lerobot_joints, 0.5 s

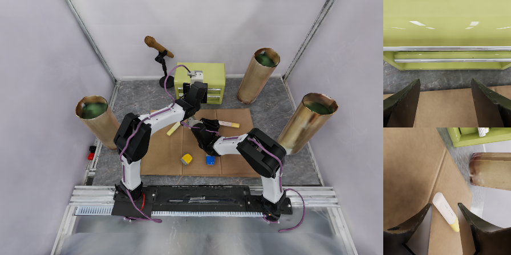R joints 51 117 58 23 51 -40, 383 -53 57, 93 -7 -37, 32 -40 86, 34. L joints -36 113 85 0 -34 -16, 495 52 160, 92 2 -40, 2 -100 0, 64. Camera -98 6 853, 49 7 -87, 8 -100 -3
{"right_j1.pos": 51.2, "right_j2.pos": 116.7, "right_j3.pos": 58.1, "right_j4.pos": 23.2, "right_j5.pos": 51.1, "right_j6.pos": -40.0, "right_grip.pos": 40, "left_j1.pos": -36.5, "left_j2.pos": 113.4, "left_j3.pos": 85.3, "left_j4.pos": 0.1, "left_j5.pos": -34.1, "left_j6.pos": -16.0, "left_grip.pos": 75}

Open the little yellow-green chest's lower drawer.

{"right_j1.pos": 51.1, "right_j2.pos": 130.4, "right_j3.pos": 73.3, "right_j4.pos": 38.5, "right_j5.pos": 51.0, "right_j6.pos": -69.9, "right_grip.pos": 40, "left_j1.pos": -37.1, "left_j2.pos": 115.1, "left_j3.pos": 88.4, "left_j4.pos": 1.2, "left_j5.pos": -36.1, "left_j6.pos": -15.3, "left_grip.pos": 75}
